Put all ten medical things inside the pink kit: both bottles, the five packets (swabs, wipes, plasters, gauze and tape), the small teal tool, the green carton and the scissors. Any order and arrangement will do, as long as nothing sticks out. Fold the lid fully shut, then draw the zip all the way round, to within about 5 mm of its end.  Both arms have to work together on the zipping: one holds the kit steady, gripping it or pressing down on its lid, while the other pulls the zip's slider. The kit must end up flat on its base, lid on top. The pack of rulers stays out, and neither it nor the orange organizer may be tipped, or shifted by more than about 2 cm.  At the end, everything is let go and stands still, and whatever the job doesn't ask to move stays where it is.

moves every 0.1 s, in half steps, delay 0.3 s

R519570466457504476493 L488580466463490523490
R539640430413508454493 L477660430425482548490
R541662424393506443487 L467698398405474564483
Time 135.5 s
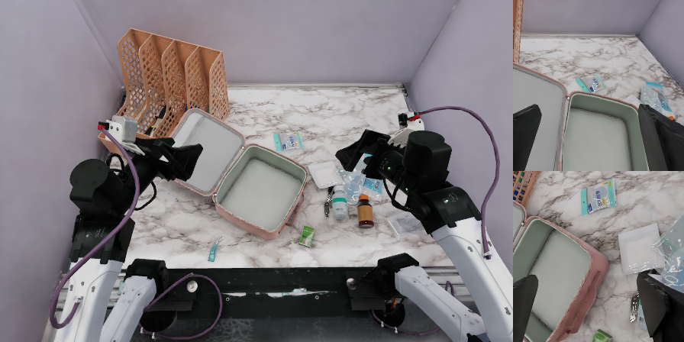C561 R561650348472543586590543508088 L461628342550498587580462453089

R534656433392504440492 L450700383400466573489
R524634455409500447487 L457678387409470569482
R513614474425498453492 L468654394417476563489
R505588497456498470493 L493638403422482554483
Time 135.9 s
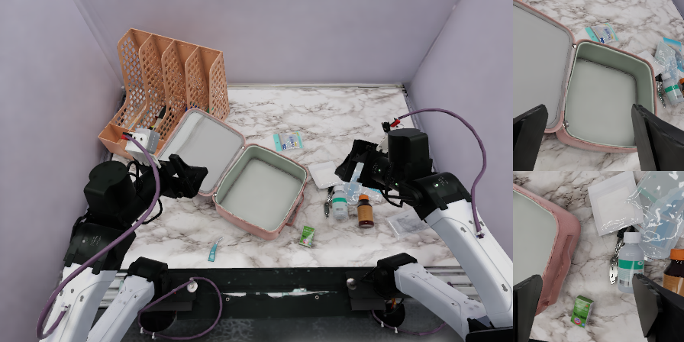C561 R563668342483574565596528493078 L463646332547531582586463465074

R498576516480498482500 L510628406426488547490
R501554513494500490500 L525624412431492542483
R504542507502500494500 L536624418434496538489
R507528496500500494500 L527624445452498533489
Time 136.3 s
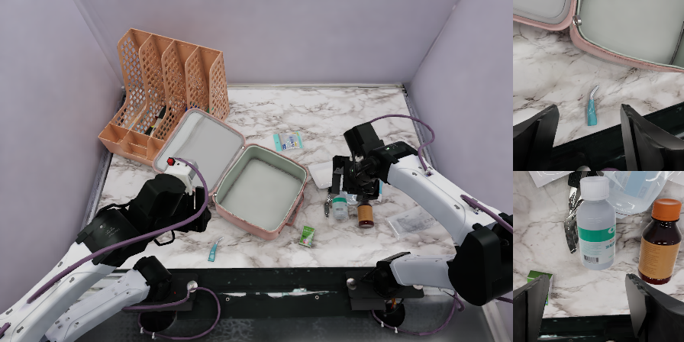C561 R563689338500596527599503489067 L465671315531575558595480476054

R508516494498500493500 L520618462469500523500
R507506496 L502588478484500512500
R507502498 L491558485494500507500
R506502500 L495528495
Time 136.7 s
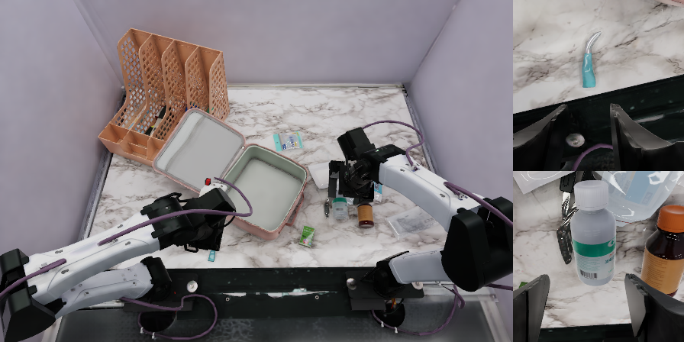C561 R563695338501597525599502489067 L469691304510595530597497478039

R506502500 L497514497
R506502500 L499506498
R506502500 L499504498
R506500500 L495504497
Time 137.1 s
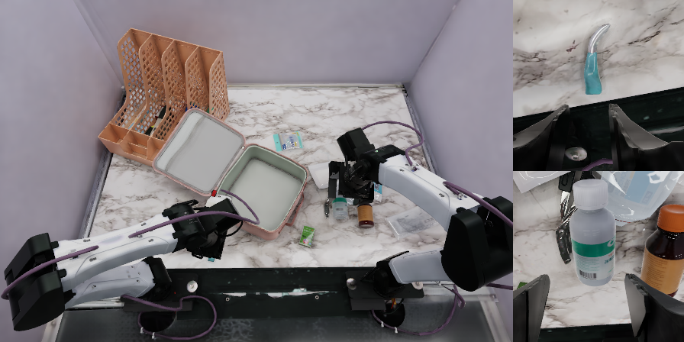C561 R563696338501597524599501489067 L468700301505597525597501477037

R504500499 L495502497
L495502497
L497502497
L497502497
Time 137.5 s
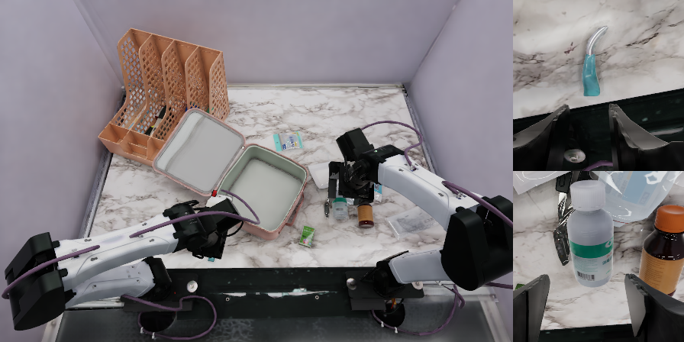C561 R564696338503597525599500489067 L468701301506597525597500477037

L494502498
L496500499
L496500501
hold
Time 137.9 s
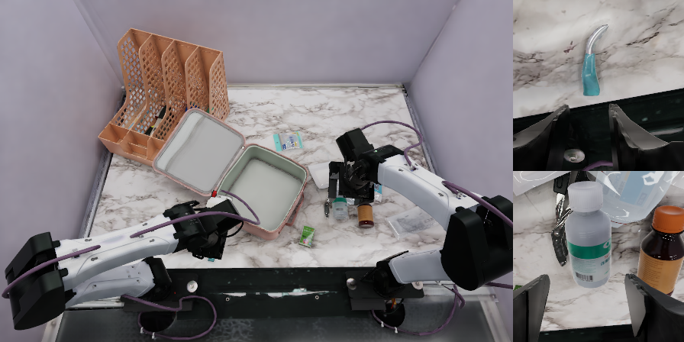C561 R564696338504597525599499489067 L468701301505597525597500477037

R503510497 L509520513514498495500
R507518498496500501500 L520542526528498489500
R505522505498500501500 L515554521525500492500
R501522511501500502500 L517548515517502492500
R497532518507500504500 L516530517510500492500
R496542522511500507500 L511526513507500496500
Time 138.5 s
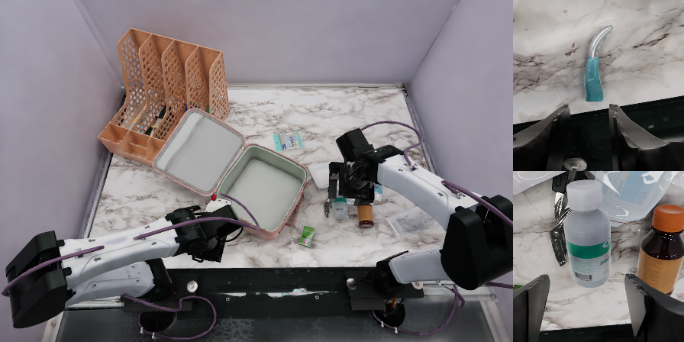C561 R564697337504597524599498489067 L467706300504596527597502476037

R497554518509500506500 L506518510505500497500
R499558512505500503500 L502512509504498499500
R500550508503500503500 L507506512505498495500
R503544505501500502500 L512500518508496494500
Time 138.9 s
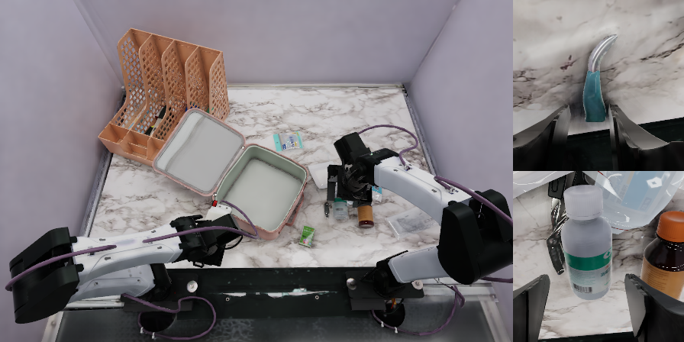C561 R564702338504597524599498489067 L467712300505595529597503476037

R503530503 L512500516508498494500
R504520501501500502500 L510502515507498496500
R498504508503498503500 L510502515507498496500
R492494514507498506500 L510502515507498496500
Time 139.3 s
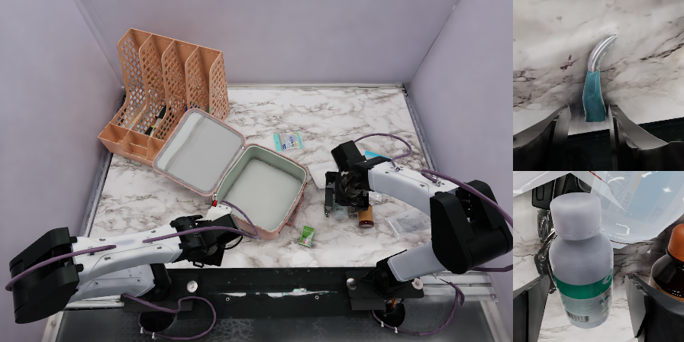C561 R565709336505597522599497489067 L467712300505595529597503476037

R492494514507498506500 L512502516508498494500
R494494515507498506500 L510502515508498494500
R494494515507498506500 L510502515507498496500
R494494513507498506500 L510502515507498496500
R494494515507498506500 L511502513507498496500
R494494513507498506500 L510502515507498496500
R494494513507498504500 L510502515507498496500
R496494509 L510502515507498496500
R498496506 L510502515508498494500
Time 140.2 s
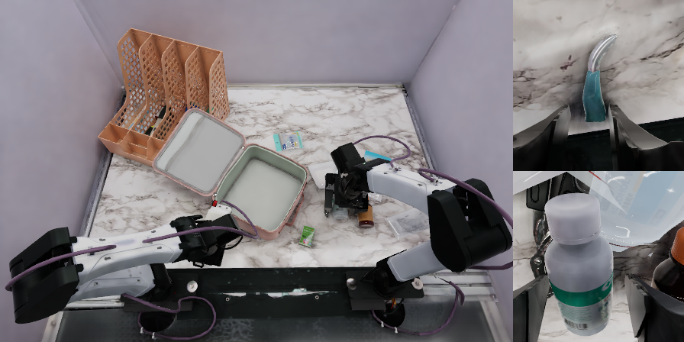C561 R564711336505597522599497489067 L467712300505595529597503476037

R499496502 L510502515508498494500
L510502515507498496500
L511502513507498496500
R503502497 L511502513507498496500
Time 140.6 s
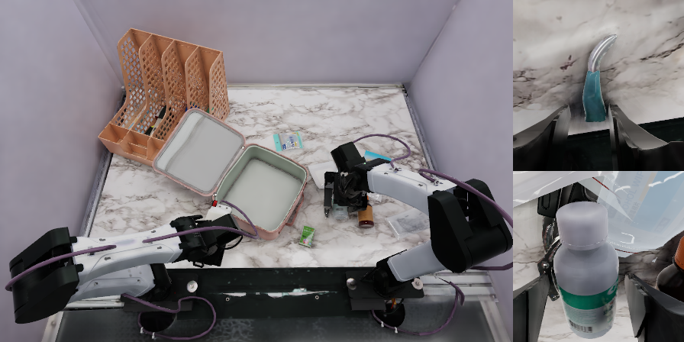C561 R564710338503597524599499490067 L467712300505595529597503476037

R503502497 L510502515507498496500
R503502497 L510502515507498496500
R501502496 L510502515507498496500
R501502496 L510502515507498496500
R501502496 L510502515507498496500
R501502496 L510502515507498496500
R501502496498500499460 L510502515508498494463
R501502496498500499460 L510502515508498494463
R501500498498500499460 L507502512507498496475
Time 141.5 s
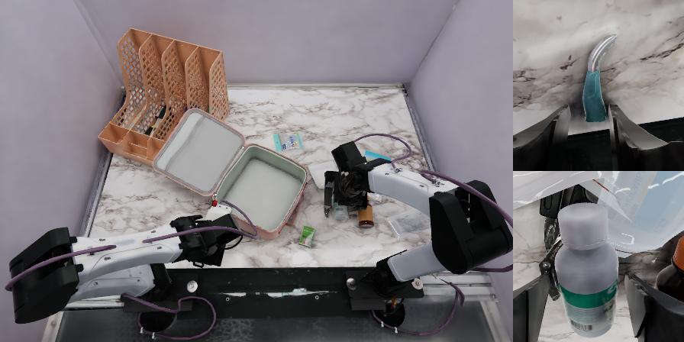C561 R564710338503597525599500490067 L467712300505595529597503476037

R501500498498500499460 L503502511505498497484
R501500498498500499460 L503502511504498499484
R501500498498500499460 L503502511504498499484
L503502511
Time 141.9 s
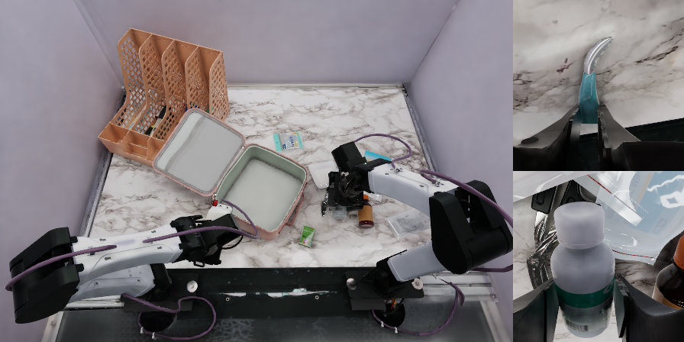C561 R564710338503597525599500490044 L468712300506595530597501476017

L505500512505498497490
L505500512505498497490
L505500512505498497490
L505500512505498497490
L505500512505498497490
L505502512
L503502511
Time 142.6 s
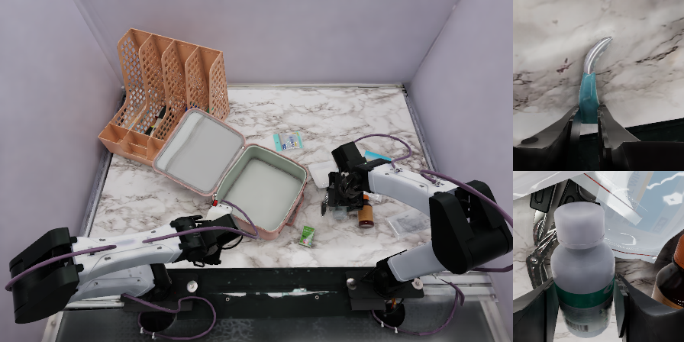C561 R564710338503597524599499490044 L468712300506595530597501476017

L503502511
R499500504 L505502512
R499500504 L503502511
R499500504 L503502511
R499500504 L505502512
R499498504 L503502511
R499498504 L503502511
R499498504 L476474496499498510490
R499498504 L447446480491498525490
R499498504 L451400481492500523490
R499498504 L470360488494500515490
L513346507501506498490
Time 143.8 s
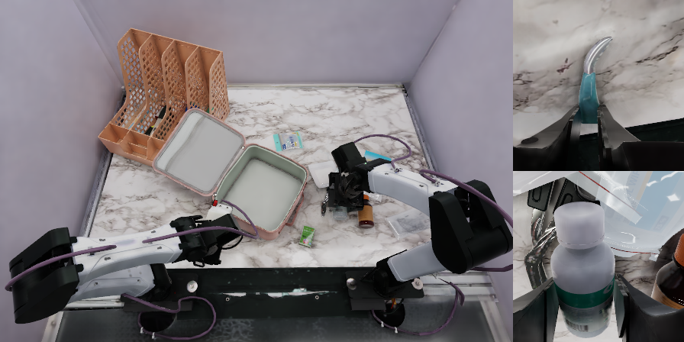C561 R564710337503597524599499490044 L467711300505595530597503476017

L537350516503510488490
L577388537501520482490
L612418552500528475490
L635454567496534476490
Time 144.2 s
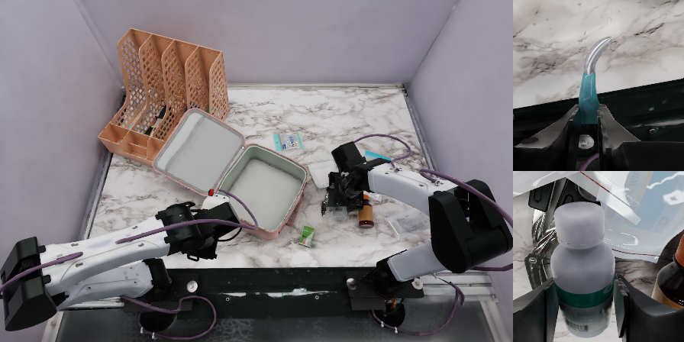C561 R564710337503597524599499490044 L467693301504595530597504476017

L652476575495538474490
L659478579493538471490
L661472580496536468490
L662470584499532467490
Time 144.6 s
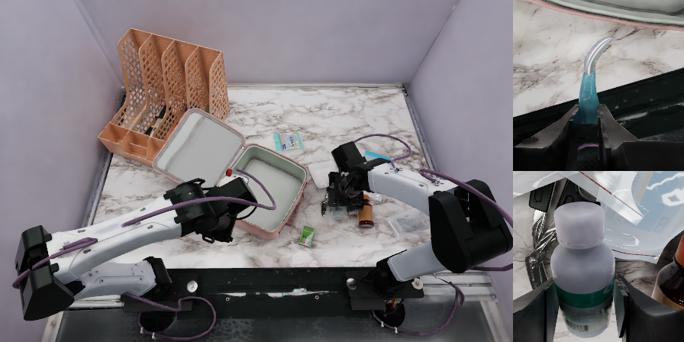C561 R564710337503597524599499490044 L481683309512595529595498467017

L659476587503528466490
L622504571506520470490
L589530556509510473490
L551556532508506477490
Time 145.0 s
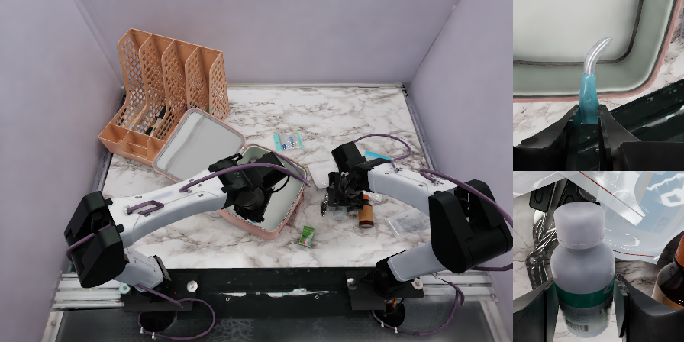C561 R564710338503597524599499490044 L502684321523594524589489456017

L534574519505504483490
L520588511501504488490
L514590508498504491490
L509570504498504493490
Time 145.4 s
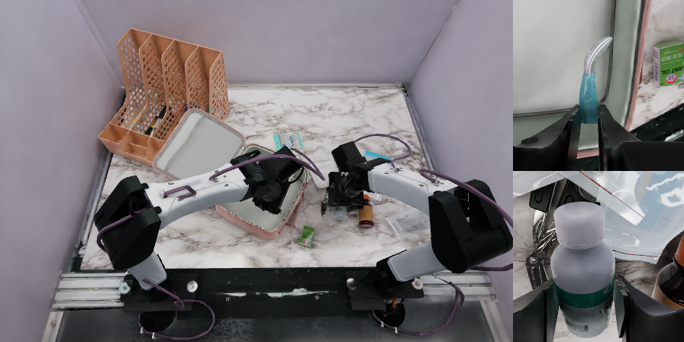C561 R564710338503597524599499490044 L512692327530592525586485452017

L504548501497504495490
L508518502498504493490
L510500503498504493490
L512494503498504493514
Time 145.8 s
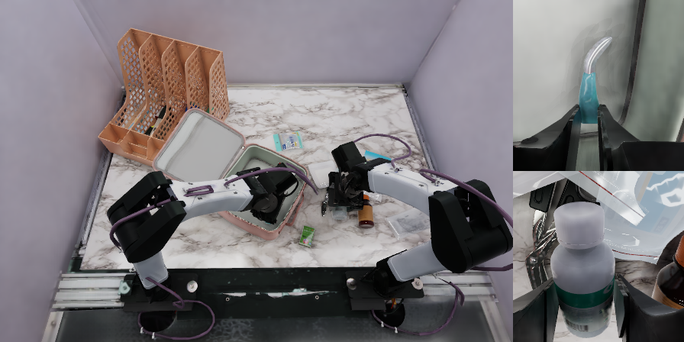C561 R564710338503597524599499490044 L510708326527594523587486453017

L512492503498504493510
L512492503498504493509
L512492503498504493500
L510492503498504493500
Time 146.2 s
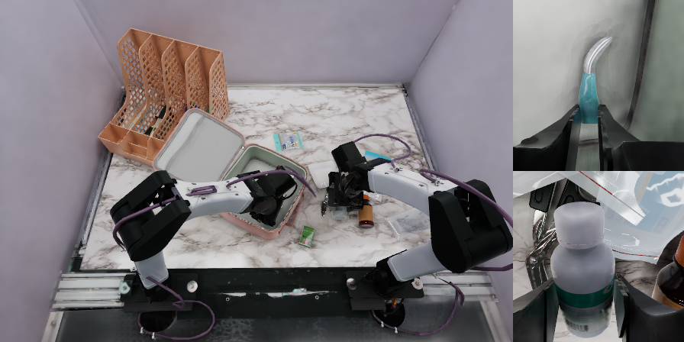C561 R564710338503597524599499490044 L510710326527594523587487453023

L510492503498504493500
L510492503
L508494502
L506494502
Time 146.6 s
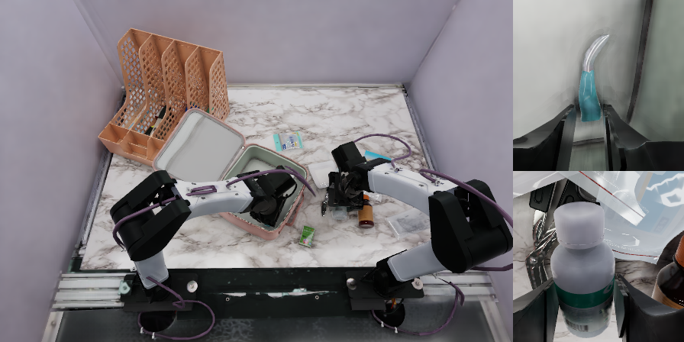C561 R564710338503597524599499490044 L510710326528594522587485452027

L505494503
L503494503
L503496505
L503496505
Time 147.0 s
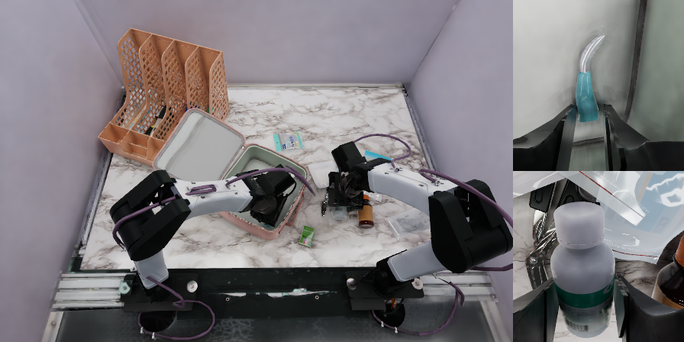C561 R564710338503597524599499490044 L510710326530593520586483451027

L503496505
L503496503
L503496503
L501496502
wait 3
L475458483493500513500
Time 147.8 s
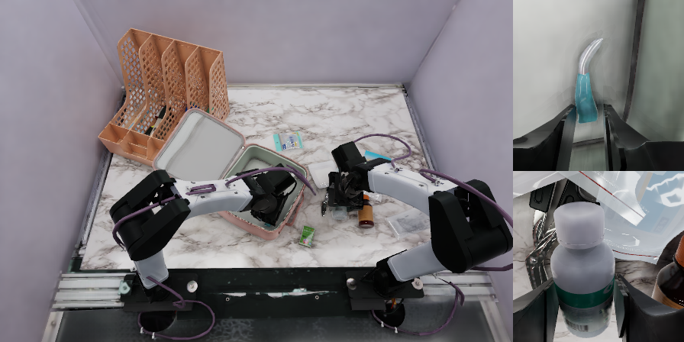C561 R564710338503597524599499490044 L511709326530593521586483451027

L453416467486500523500
L463380474489500518500
L477364484496500507500
L477396477492504506500
L470434465487508511500
R510468470487500494490 L437436471473514516500
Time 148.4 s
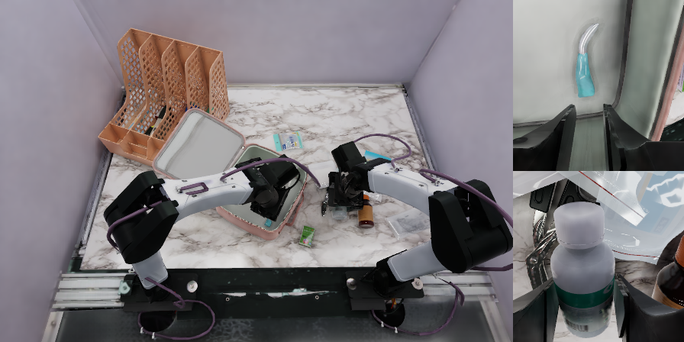C561 R564710338503597524599499490044 L511697326528594519586485452027

R522436440473500491490 L412416481461518515500
R521390444475504491490 L399392513458514501509
R519360451481508493490 L395388530458512493509
R490366475493520496490 L389410529456512486513
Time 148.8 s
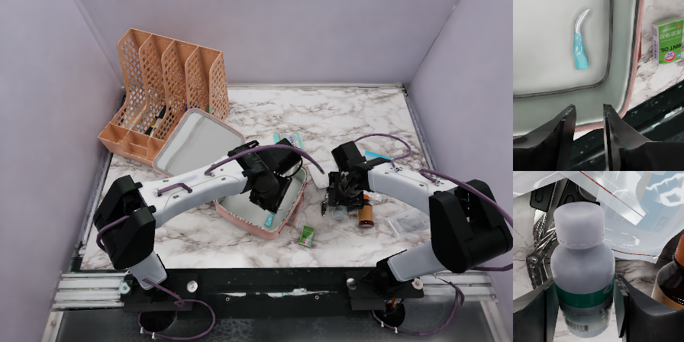C561 R564708337504597523599499490044 L509683326528595516585483449027

R466384489499530498490 L391424523456512480507
R418434491499538498490 L390438525459510468511
R376470490498542499490 L391442529466508458507
R353504484492542498490 L387452534479504447512
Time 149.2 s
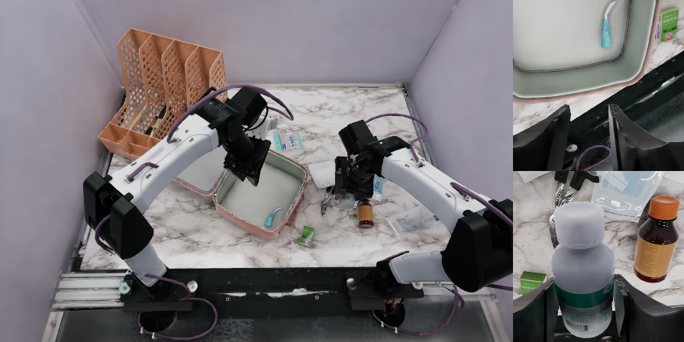C561 R563687338503597524599500487044 L494663339535593506584472453039

R350518481489542495490 L388458541489500439508
R354516480489540493490 L382478541502494436513
R358510481492540490490 L378490546513490433508
R365510477493538486490 L373510541525484436513
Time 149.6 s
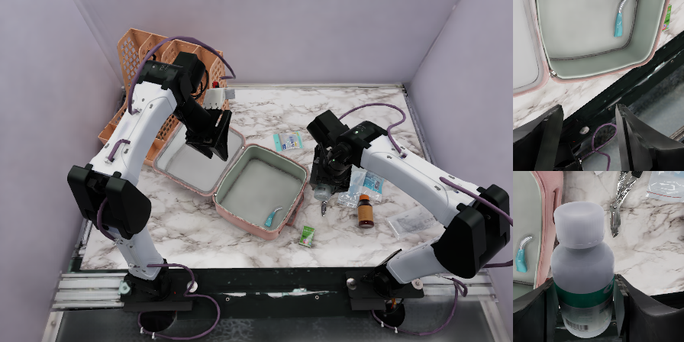C561 R542679339504596527597503477044 L473654351551586501579454461052

R373510473492536481490 L370530536533482438508
R367512479493534486490 L371554526538476444511
R361512486497530489490 L372562524542472449506
R374536498501522496490 L390572510536472458508
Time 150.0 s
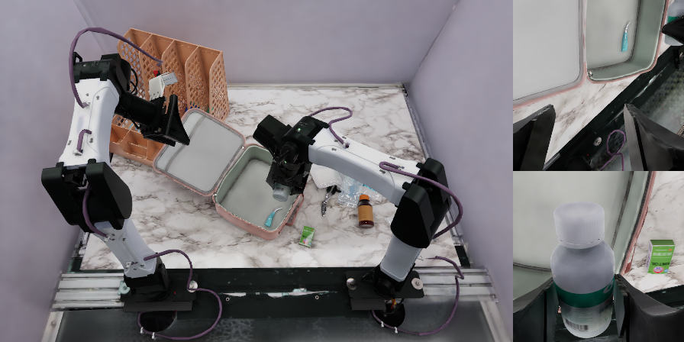C561 R515679339505597525594503466044 L448654360569570517571438466066

R391560506504514501490 L408574503530474465505
R444594502502508499490 L448566494516482471500
R469610506502504499490 L478554490507486475500
R494622498502504494490 L503528490500494477500
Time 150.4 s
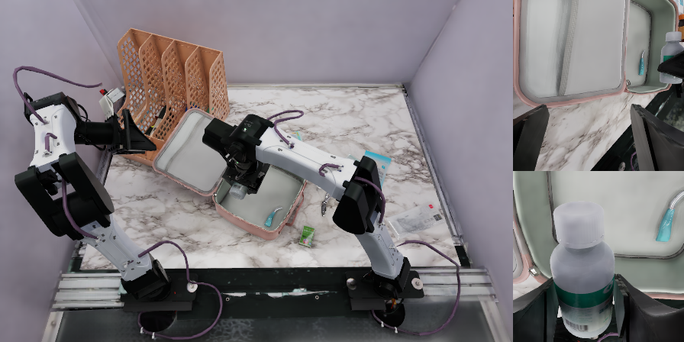C561 R488681341503597526591508458044 L424665362575553540566431469077

R508628494499502489490 L517510490497498479500
R516606488497502487490 L520500493497498481500
R524588486496502484490 L520498493497498481500
R527562484496502484490 L520496493494498482500
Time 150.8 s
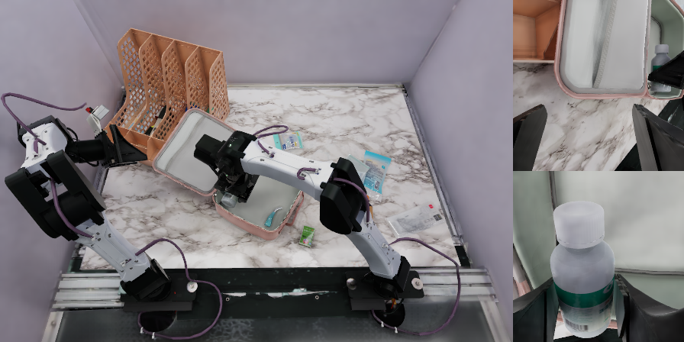C561 R483693341504597525590507458044 L417673360574548547564429472079

R529544483496502484490 L520496493495498480500
R525532484498502485514 L520496493494498482500
R525530484497502487511 L521496491495498480500
R525530484497502487511 L519498491494498482500
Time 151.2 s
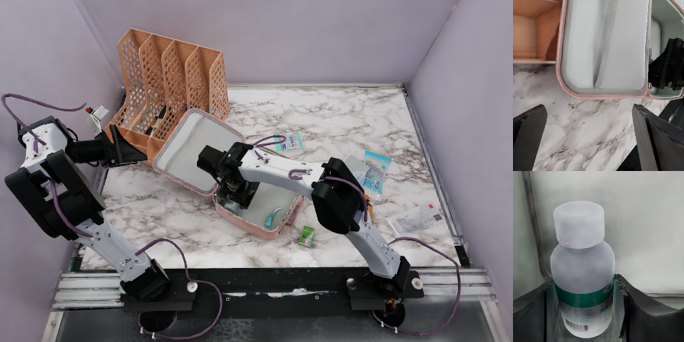C561 R484704340506597524590504458044 L417674360574547548564429471079

R526530486495502486500 L517498492495498486500
R527530484495502486500 L510498494496500491500
R525528484495502486500 L505498497
R525528484495502486500
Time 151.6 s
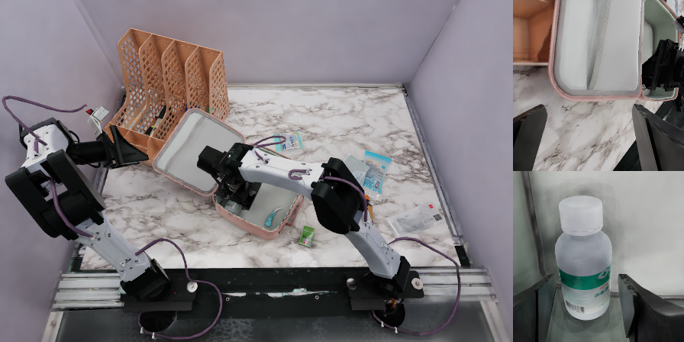C561 R484705340506597524590504458055 L418673360576544548560425472079

R519520491497502489500
R514516493498502491500
R510512494498502493500 L497498503
R508506494 L497498503
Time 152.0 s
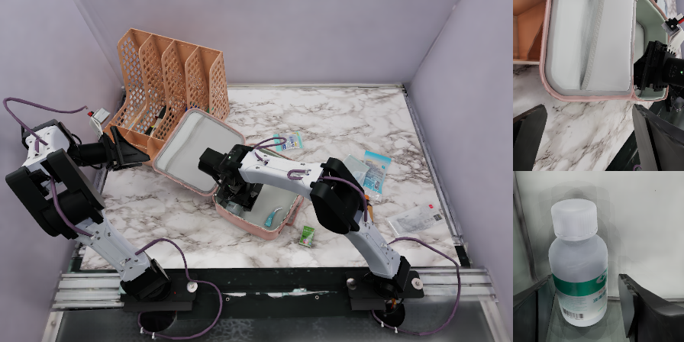C561 R486706339509597523590502457055 L420673359578542547557422474079

R506502493 L497498503
R503498495 L497498503
R501496496 L497498503
R499496498
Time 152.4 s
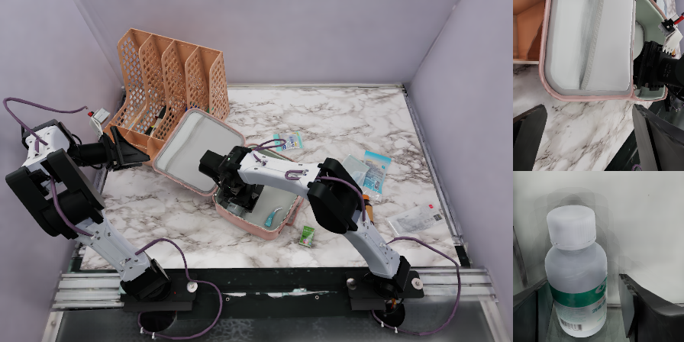C561 R487708339512597523590499456055 L420673359578542547557422474079

R499496498
R496496499
R496498501
R496498501
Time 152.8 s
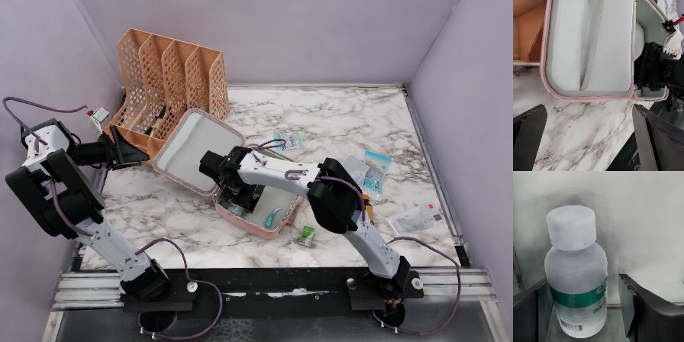C561 R488708339513597522590498456055 L419673359578542547558423473079

R496498501
R496498501
R496498501
R522444487496498493500
R546390475490498483500
R530348487497494495500
R507324506506490510500
R529358514511482520500
R559388520514474524500
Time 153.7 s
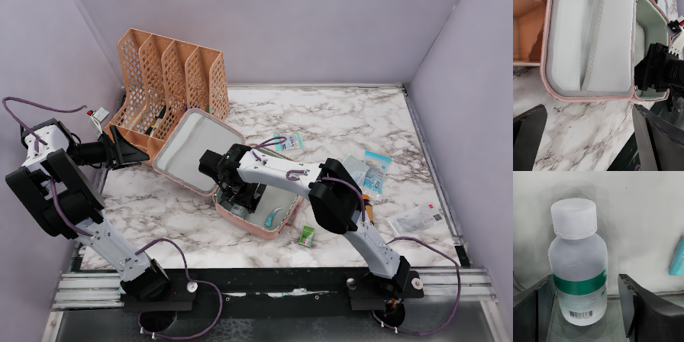C561 R490703337517597520590493456055 L419673359578542547558423473079

R620428509510470515505
R645450514509470513505
R658470513508468510507
R658482505504466507500
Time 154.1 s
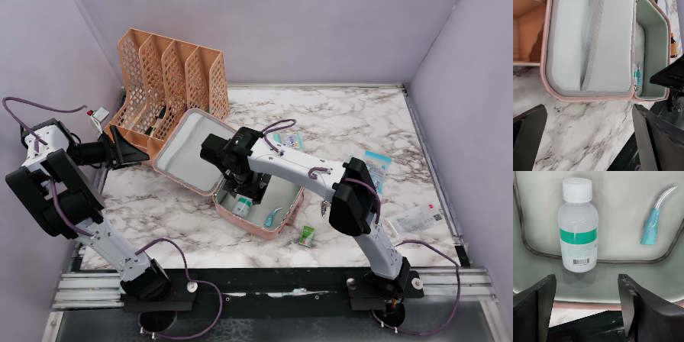C561 R496686336512597522593497463055 L419673359578542547558423473079

R653486499502462507505
R650486496502460509500
R647490500504458509500
R647496500503456511500
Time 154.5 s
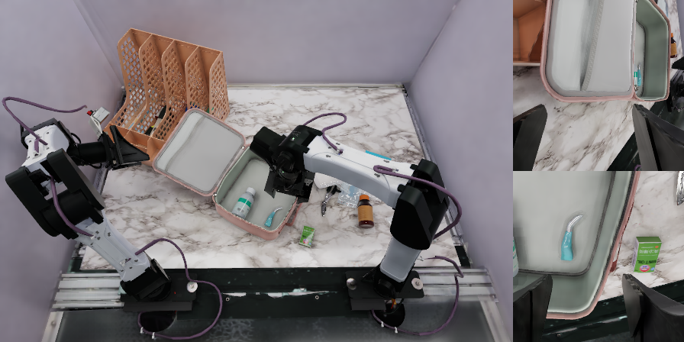C561 R524683334512597523596495472062 L419673359578542547558423473079

R644506503506454510500
R644516505508452510500
R644522511512460509500
R644524519516468510500
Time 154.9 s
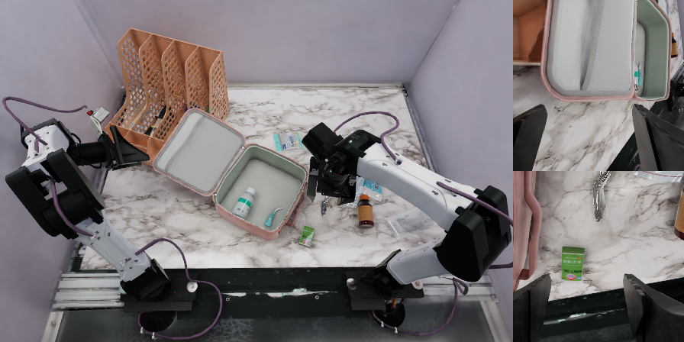C561 R551683332509597522599495484064 L419673359578542547558423473079

R605538526518482509500
R569554529519494507500
R523556516511494507500
R504550507506498508500
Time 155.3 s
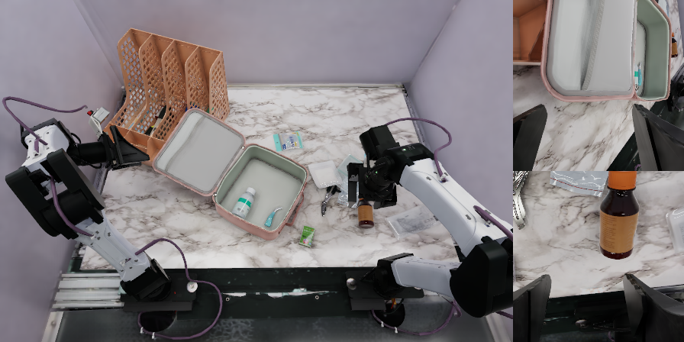C561 R577687330506597522599496490064 L419673359578542547558423473079

R499526512507498506500
R495516517509498506500
R495506519509498506500
R494504521511498507500
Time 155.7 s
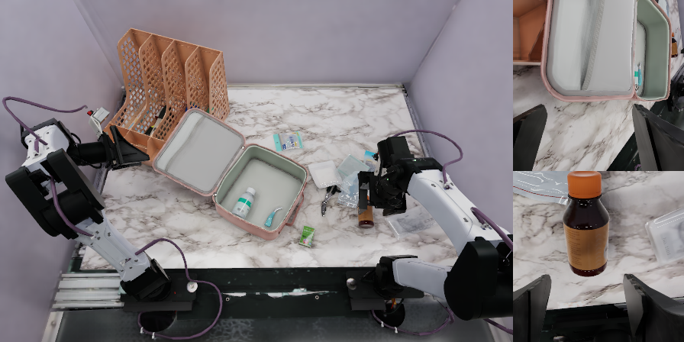C561 R583695328505598520599497490064 L419673359578542547558423473079

R495504517509498506500
R495504517509498506500
R496502515507498504500
R497500512505498503500
